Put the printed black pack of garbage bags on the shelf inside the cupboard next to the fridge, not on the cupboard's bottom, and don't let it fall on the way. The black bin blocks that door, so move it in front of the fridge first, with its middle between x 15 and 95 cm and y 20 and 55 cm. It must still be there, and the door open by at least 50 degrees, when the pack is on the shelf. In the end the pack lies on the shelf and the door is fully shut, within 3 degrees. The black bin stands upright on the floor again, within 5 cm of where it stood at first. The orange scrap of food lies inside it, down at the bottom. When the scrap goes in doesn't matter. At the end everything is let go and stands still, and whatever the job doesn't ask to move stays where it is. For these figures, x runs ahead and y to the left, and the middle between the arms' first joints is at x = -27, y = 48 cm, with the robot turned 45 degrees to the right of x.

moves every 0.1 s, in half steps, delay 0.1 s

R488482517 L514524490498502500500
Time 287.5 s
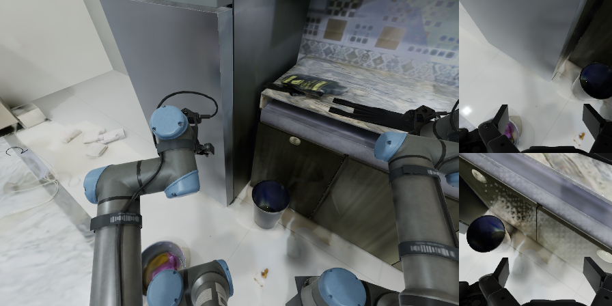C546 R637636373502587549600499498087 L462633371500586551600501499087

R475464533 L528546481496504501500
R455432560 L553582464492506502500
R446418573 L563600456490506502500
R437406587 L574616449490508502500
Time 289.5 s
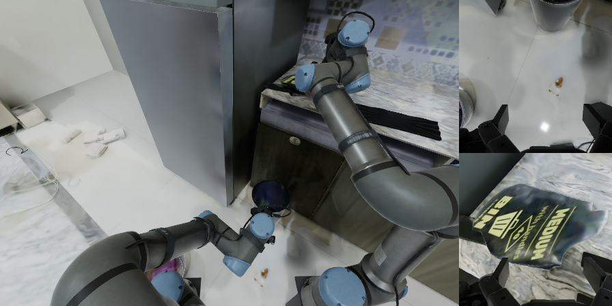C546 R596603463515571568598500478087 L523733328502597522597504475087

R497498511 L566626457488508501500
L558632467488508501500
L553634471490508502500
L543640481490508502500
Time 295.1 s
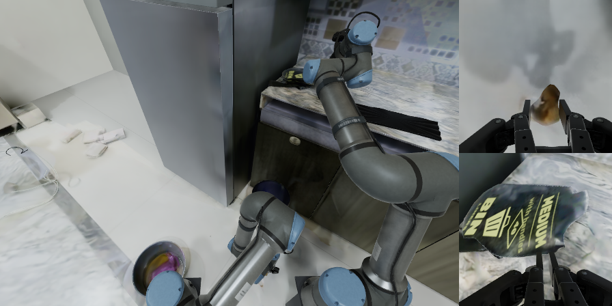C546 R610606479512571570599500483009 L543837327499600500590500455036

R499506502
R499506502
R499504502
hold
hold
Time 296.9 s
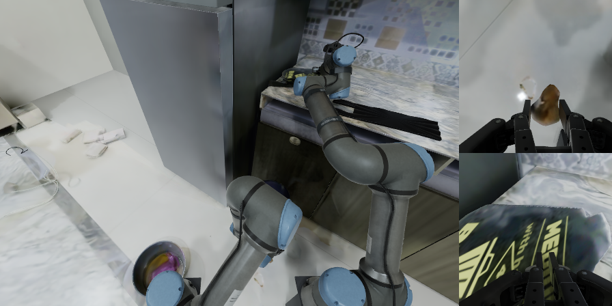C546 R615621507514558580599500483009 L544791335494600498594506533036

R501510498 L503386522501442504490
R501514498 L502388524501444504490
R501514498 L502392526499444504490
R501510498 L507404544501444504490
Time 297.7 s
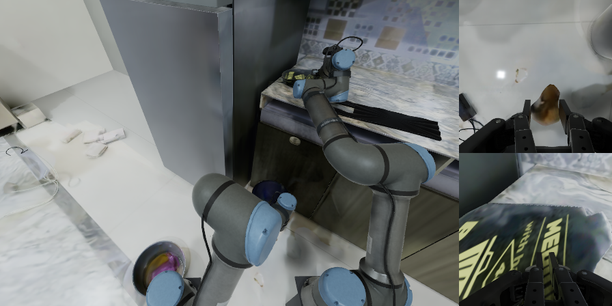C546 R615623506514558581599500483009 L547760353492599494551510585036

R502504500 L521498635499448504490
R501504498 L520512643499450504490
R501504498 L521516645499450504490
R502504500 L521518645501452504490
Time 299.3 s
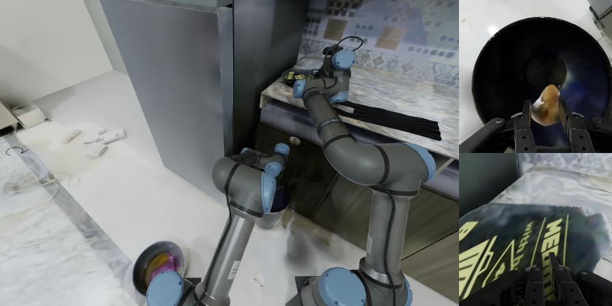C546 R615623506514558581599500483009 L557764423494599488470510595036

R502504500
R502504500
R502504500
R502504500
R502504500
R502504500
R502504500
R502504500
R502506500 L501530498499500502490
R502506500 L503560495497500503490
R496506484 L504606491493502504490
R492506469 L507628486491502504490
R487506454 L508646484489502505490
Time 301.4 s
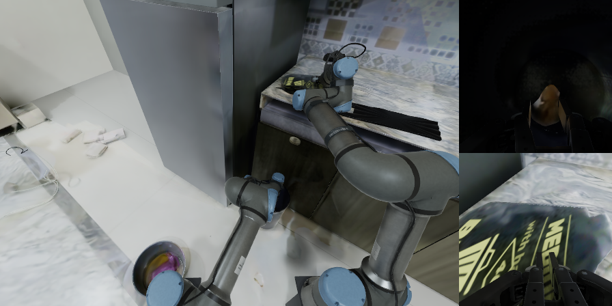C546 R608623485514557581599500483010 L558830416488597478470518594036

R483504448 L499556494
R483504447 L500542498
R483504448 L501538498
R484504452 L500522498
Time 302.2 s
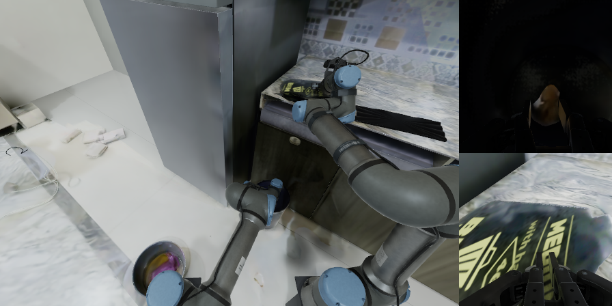C546 R604623470514557581599500483010 L558840415488597477470519594042

R500460500 L500500500500500500513
R490424494496500501530 L503470503
R482408486490502502530 L504442507
R467414475483506504529 L507390513500502500500
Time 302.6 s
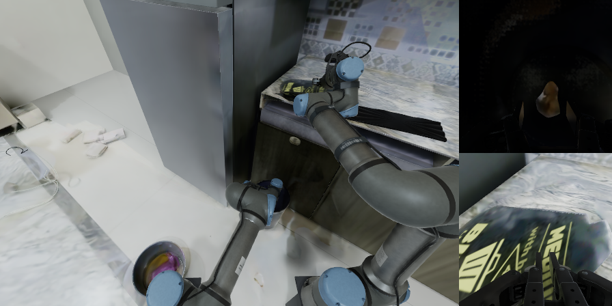C546 R602613469514560578599499483023 L558837415488596477470519594054

R459434469479508505516 L511364518
R462458472481506505505 L506344515505512497492
R472466478486504503500 L502344510506522492492
R487484491492504502500 L494342501512538489492
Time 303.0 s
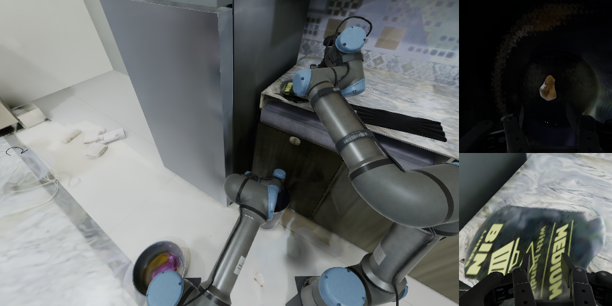C546 R596604465515570570598500479040 L558811417488597480477517596047

R495492495 L491342498513546486500
R500500500 L486344493517552484500
L488344493516552482500
L482354486517552484500
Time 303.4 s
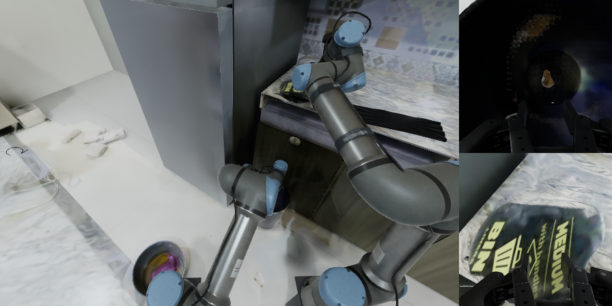C546 R595603464516571568598500478040 L556784416493599491509509599046

L476364479519552483500
L459410448523550484500
L445446427527548483500
L440488414527540485500
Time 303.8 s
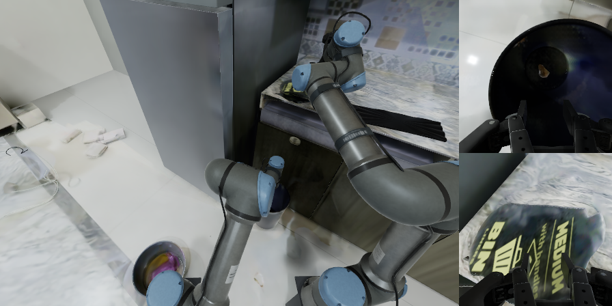C546 R595603464516571568598500478040 L548766405504600508543491590046

L443502419525534486500
L456512437518524489500
L468508454513518493500
L485502481505508497500
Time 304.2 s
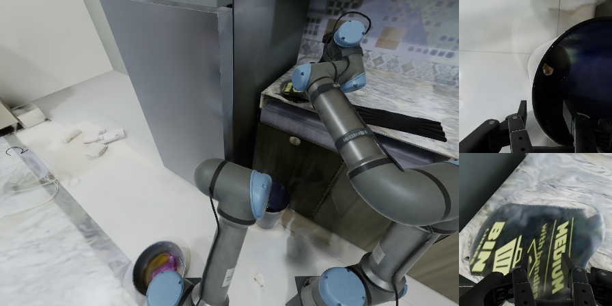C546 R595603464516571569598500478040 L540768394513598517555479581046

L494498491
L500494502
L502496501
L500496502
L500496502
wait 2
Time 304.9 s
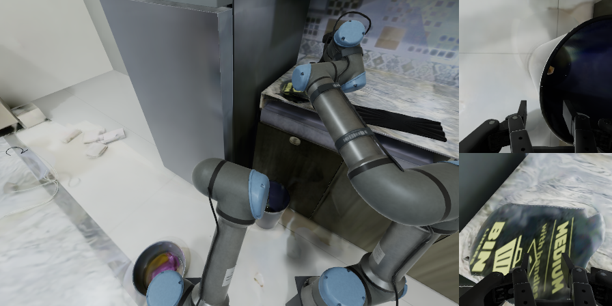C546 R595603464516571569598500478040 L539768393513598518555478580046

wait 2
R500502475 L501524504
R500504451 L502548508
R501508409 L505570511
R501510386 L505572511
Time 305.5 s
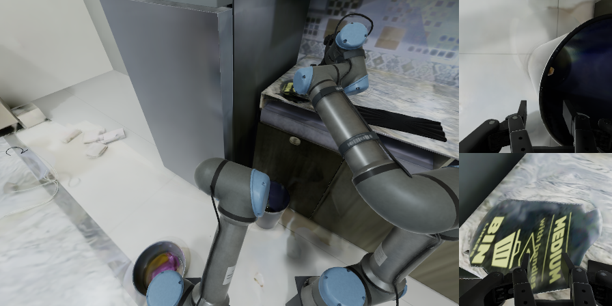C546 R595604456516571568598500478040 L540774395513597518555478580046

R503516370 L504560509
R505520369 L503548505
R512534373500500500540 L503526503500500500460
R517544376500500500540 L500514500500500500460
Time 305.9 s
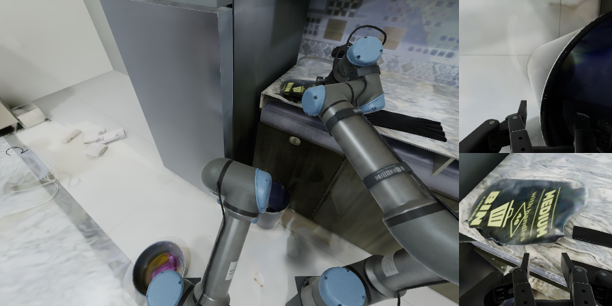C546 R596608432516571569598500478041 L541783397513597518555478580046

R525558383500502500540 L500504498500500500460
R530564386502502500534 L500504498500500500471
R534570395502504500522 L500504498500500500488
R535570399500502500510 L500504498500500502492
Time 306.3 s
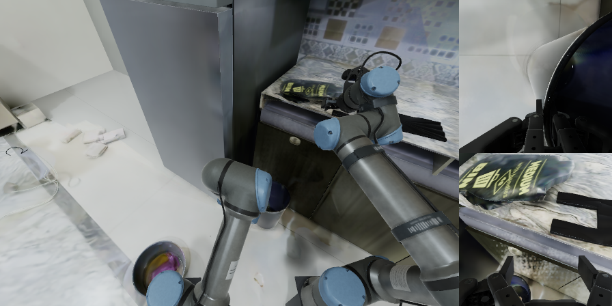C546 R602621408517571569597500476087 L541783397513597518555477580009

R531562416 L499504496500500502492
R528554427500502500500 L499502496500500500491
R518538448 L501480498
R515528461 L501458498
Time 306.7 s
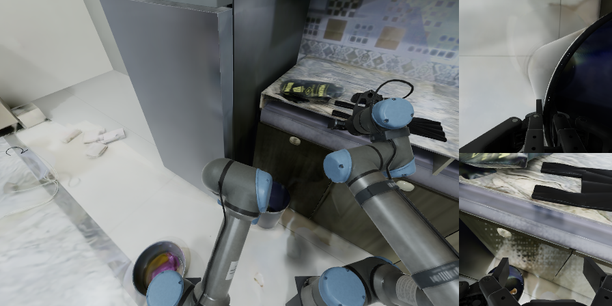C546 R607630396518571569597500475087 L541782396513597518555478580009

R506514482 L500448502
R504506493 L501452504
L501472504
L500484502
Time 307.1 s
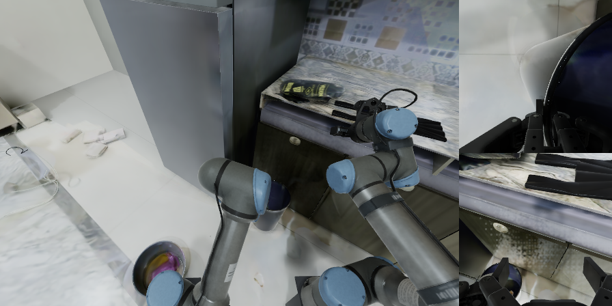C546 R607631394518571569597500475087 L541775396513597518555478580009

L500496502
L500496502
L501496504
L501496504
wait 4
L478500485
L453500468
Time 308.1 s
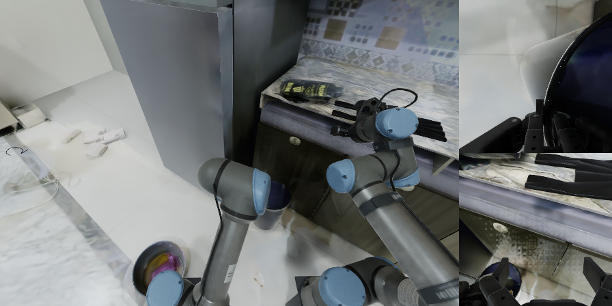C546 R607631394518571568597500475087 L539774395513597519555477580009

L416500442
L397500430
L382500422
L382500422
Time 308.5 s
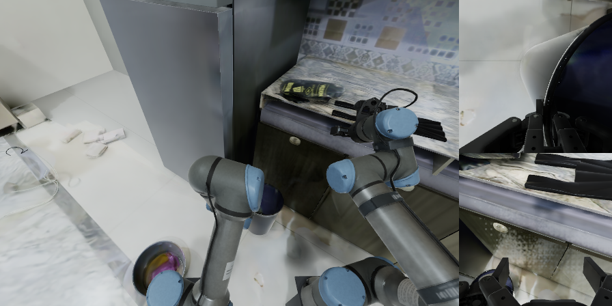C546 R607631394518571568597500475087 L523774384513597519555477580009

L382500420
L380500420
L380500420
L378500421
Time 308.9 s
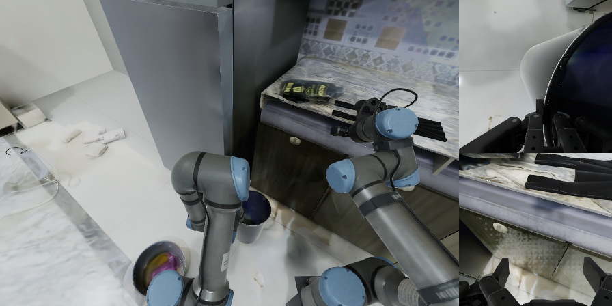C546 R607631394518571568597500475087 L500774370513597519555477580009

L374500432
L370502441
R482522513500506500484 L364504465
R464542523502510500484 L361504480
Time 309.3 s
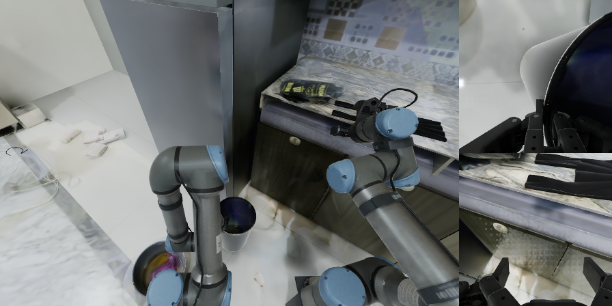C546 R607632395518571568597500474086 L476774359513597519555477580009

R436576542504516499486 L361502511
R422590552506518499500 L364502525
R411604559505520497500 L371500554
R411604559505522497500 L376500567
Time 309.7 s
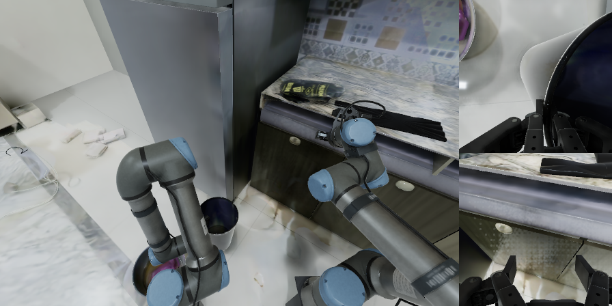C546 R592649405528568568593499462072 L448774366513597518555477580009

R411606559505522497500 L384500582
R411606559506522499500 L386502581
R424606568506520499500 L386500583
R436608577506520499500 L388500583
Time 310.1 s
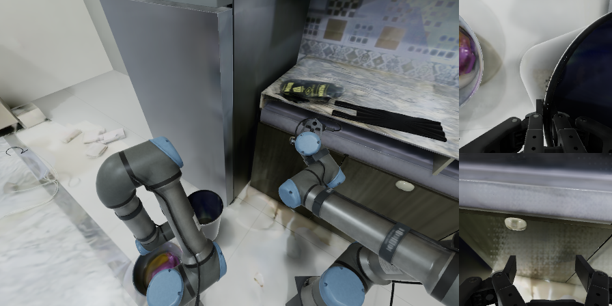C546 R577669417538565565586500450072 L426774381513597519555477580009

R467604594503518497500 L399504576
R488598604502514500500 L411508567
R510582599500510500500 L442526543
R513572587500508500500 L463538527
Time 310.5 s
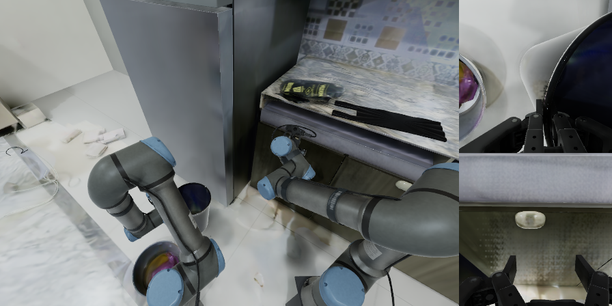C546 R575685433544565563582500443072 L411775392513597519555477580009

R513548563 L486546512
R511536547 L488540509
R505516521 L496526501
R502508510 L500514498
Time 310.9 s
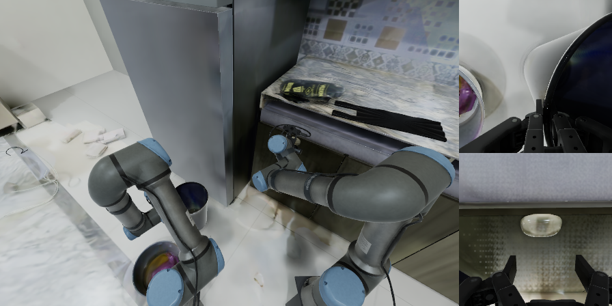C546 R577692442545564562581499441072 L409782394513597519555477580009

L503504495
L503504497
L503504497
L503504497
L503504497
L503502497
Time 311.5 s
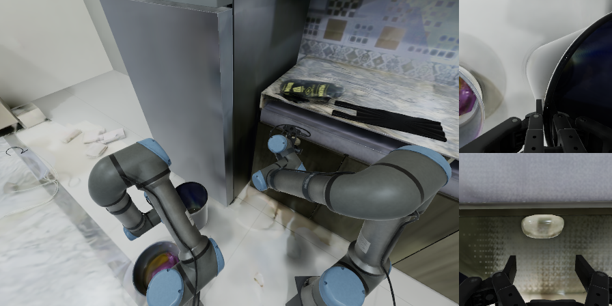C546 R577692442545564562581500441072 L409782394513597519555477580009

hold
hold
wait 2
R512500516
R525502533
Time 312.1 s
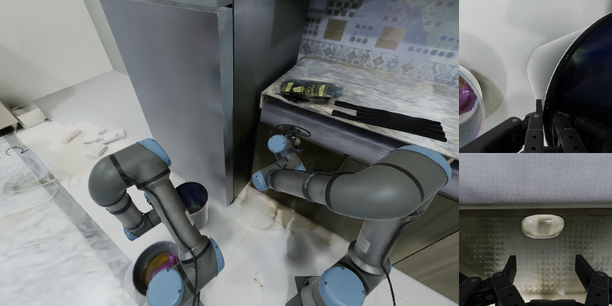C546 R578692444545564562581499441072 L409782394513597518555477580009

R533500543
R531500542
R522500532
R516500523
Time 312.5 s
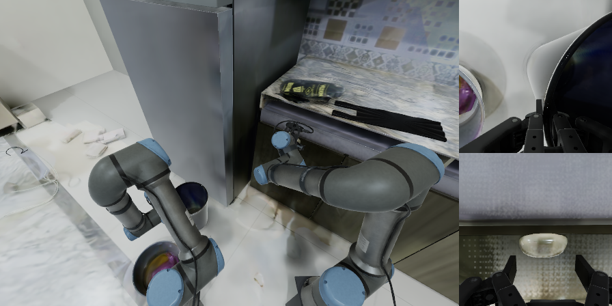C546 R583693450545564562581499441072 L409782394513597518555477580009

R509500512
R509498512
R504498507500502500484
R503498503500502500484
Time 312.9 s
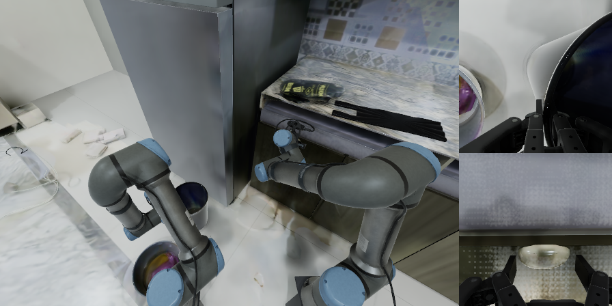C546 R584693452545564562581499441071 L409782394513597518555477580009

R500498500500502500485
R504500499500500500494
R501500496500498500494
R500500492500496500494
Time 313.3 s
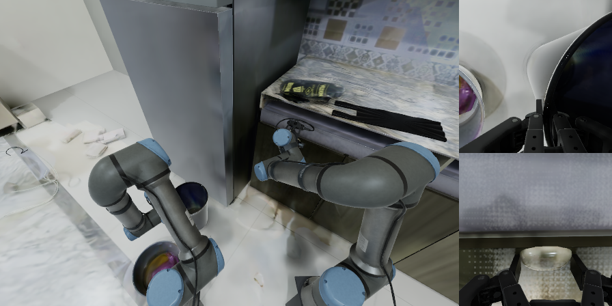C546 R583692452545564562581500441062 L409782394513597518555477580009

R494500485500494500490
R491500482500492498490
R487500472500488498490
R483500465500484498490
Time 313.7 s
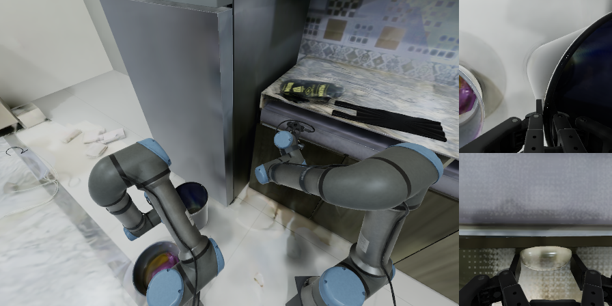C546 R581692449542564564584500445062 L409782394513597518555477580009

R482500459500480500490 L498500500500500500537
R481500457500480500490 L498500500500500500537
R483500457500478500490 L498500500500500500537
R485498454500480498490 L498500500500500502525
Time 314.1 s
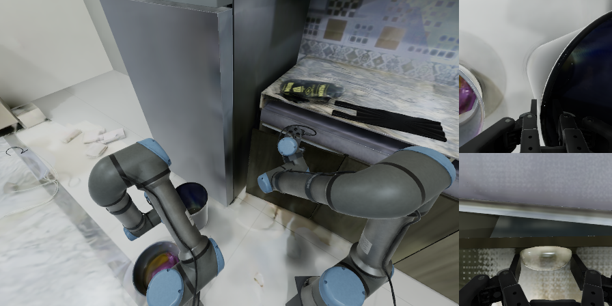C546 R577692442533564569590500457062 L409782394514597518555477580034

R487498454500480498490 L495472495500500502512
R487498454500480498490 L491444490
R489498455500480500490 L495398481
R491498455500480500490 L500374475501500498500
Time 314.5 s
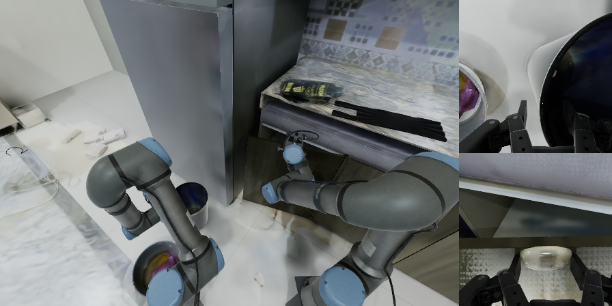C546 R574692434523564573595500470062 L408774392513597518555478580046

R493498454500480500490 L524360473507500494500
R493498454500480500490 L547366472511498493500
R497498462500484500490 L566370474514498490500
R498498467500486498490 L570372475514498490500
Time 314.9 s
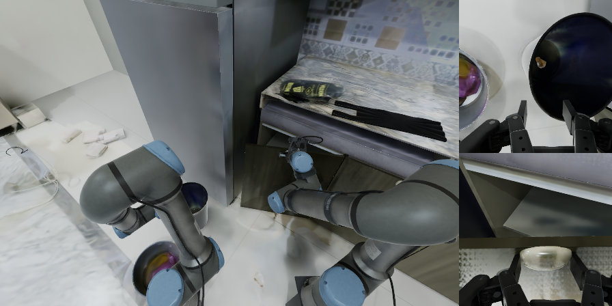C546 R572693426514565575598500482062 L415748387516596524554471579046

R502498481500492498514 L572372476514500490500
R502498491500496498510 L572372476515498492500
R503472497494502501510 L575374478514498490500
R501444494486502503500 L579374479514498490500
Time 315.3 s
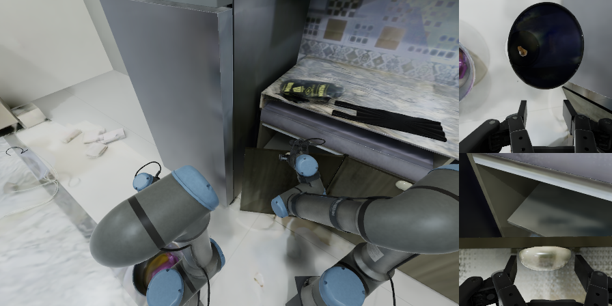C546 R572690423512567574599499485072 L431721383522591534551459576046

R502414501481500505500 L585378484514500490500
R502410510476500504500 L587380487514500490500
R509440547476500504500 L591382492514498490508
R512472575478500503500 L594382496514498490508
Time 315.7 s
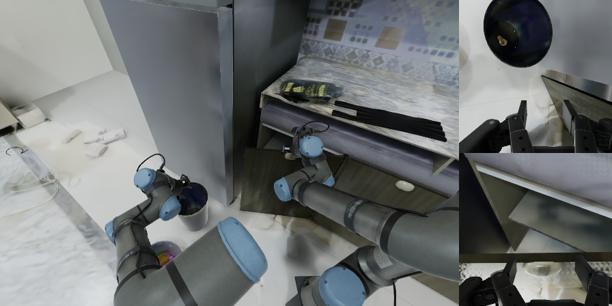C546 R572677425510576565599500485071 L444702380527587541548451572046

R515512589482500502500 L599388501515498492508
R513526577484500502500 L602390504514500490500
R508548539490500502500 L607394509512500491500
R502558508 L608396511512500491500
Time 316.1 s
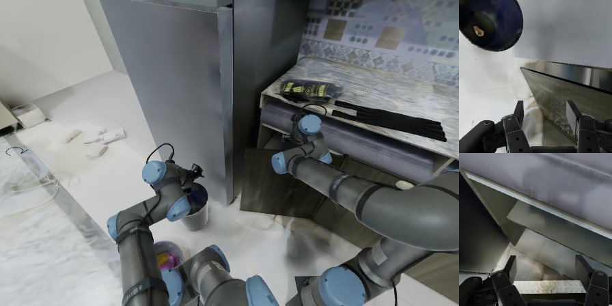C546 R575682439509582556599500485071 L463682381532581549544442568054

R497542480500502500500 L613402516513498493500
R496520476 L613406518513498493500
R496502476 L616408521511498493500
R496500476500496500500 L615408524510500491500
